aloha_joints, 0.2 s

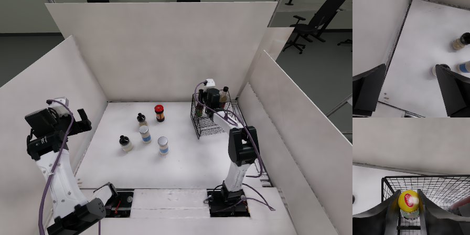R joints 9 106 80 17 -1 0, 561 -206 236, 96 17 -20, 18 -98 0, 31. L joints 33 59 80 -49 15 8, 258 426 338, 86 24 -46, 27 -96 0, 92. Camera -126 -36 850, 63 0 -77, -1 -100 -1
[0.574, 1.023, 1.400, -0.859, 0.263, 0.147, 1.00, 0.163, 1.850, 1.393, 0.300, -0.014, -0.004, 0.34]

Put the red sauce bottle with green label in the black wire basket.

[0.574, 1.023, 1.400, -0.859, 0.263, 0.147, 1.00, 0.161, 1.866, 1.363, 0.335, -0.017, -0.002, 0.00]
